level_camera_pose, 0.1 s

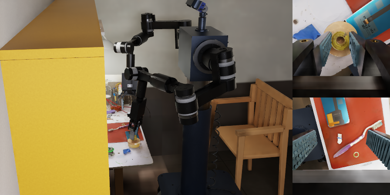R -92 739 1829, -2 97 -26, -100 0 6, 75. L -66 805 1633, -16 98 7, 41 0 91, 27. Camera 866, 0 34 94, 100 0 0
R477685707498597474400500506075 L484701658484598507541500591027

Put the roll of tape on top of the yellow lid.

R477685707498597474400500506077 L484702658484598507541500591023
